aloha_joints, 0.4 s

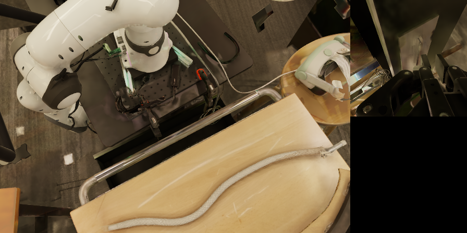R joints -82 100 -9 -96 65 117 91, 84 -114 246, 66 60 -45, -55 -2 -83, 16. Camera 507 -175 1514, -29 16 -95, 48 88 0
[-1.437, 1.747, -0.150, -1.671, 1.128, 2.046, 1.583, 0.18]

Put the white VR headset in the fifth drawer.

[-1.460, 1.722, -0.140, -1.702, 1.109, 2.045, 1.584, 0.18]
